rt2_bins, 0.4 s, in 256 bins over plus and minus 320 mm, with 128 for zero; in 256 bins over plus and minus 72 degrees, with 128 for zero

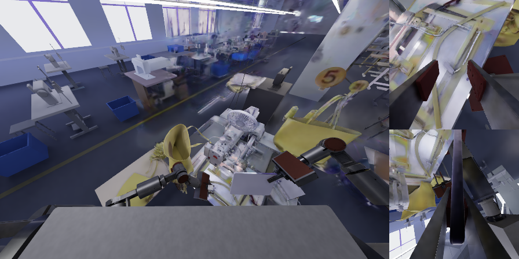R 265 -378 364, -24 74 -63, -92 3 38, 9. L 292 -119 101, 3 -61 -79, -97 19 -18, 40. Base. Camera 59 -3 932, 70 0 -71, -1 -100 0

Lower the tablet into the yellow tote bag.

0 128 128 128 128 128 128 255 120 120 157 107 150 135 133 128 128 128
